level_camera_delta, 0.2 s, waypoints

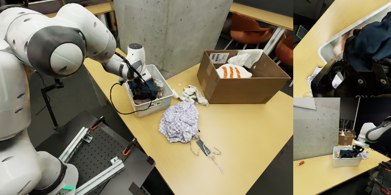R -43 674 653, 3 100 9, 15 -9 98, 53. Camera 866, 0 75 66, 100 0 0

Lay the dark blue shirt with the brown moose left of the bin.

R491450525500502501460
